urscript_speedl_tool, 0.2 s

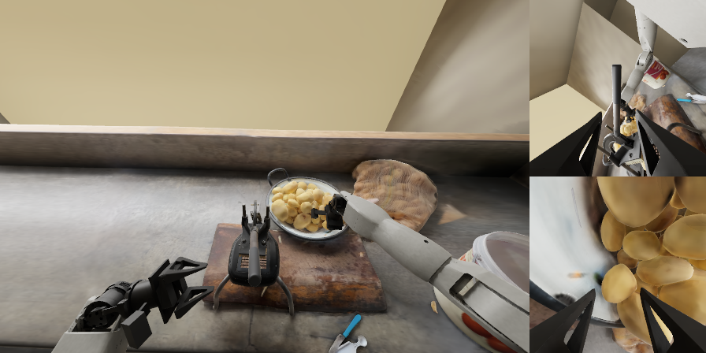R 332 710 529, 7 97 24, 12 -25 96, 66. L -127 406 154, 96 -21 16, 26 81 -53, 51. Base. Camera 810, 0 62 79, 100 -1 0

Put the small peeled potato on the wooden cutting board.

speedl(in_tool([-0.001, 0.007, 0.026, -0.02, 0.00, -0.01]), a=5) # right
rq_move(64) # right
speedl(in_tool([0.000, 0.000, 0.000, 0.00, 0.00, 0.00]), a=5) # left
rq_move(107) # left
set_base([0.000, 0.000, 0.00])
